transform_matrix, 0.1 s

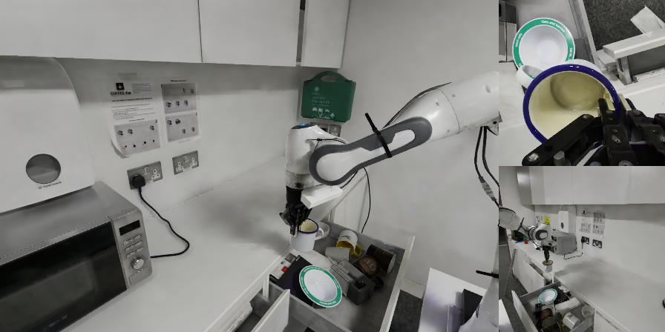R 538 180 132, -4 4 -100, 27 96 3, 8. Camera 247 775 612, 59 -72 -36, -78 -63 0
matrix: -0.962 0.270 -0.040 0.538 0.268 0.962 0.043 0.180 0.050 0.031 -0.998 0.132; gripper: 0.008

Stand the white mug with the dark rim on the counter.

matrix: -0.945 0.319 -0.068 0.593 0.317 0.948 0.026 0.190 0.073 0.003 -0.997 0.163; gripper: 0.000
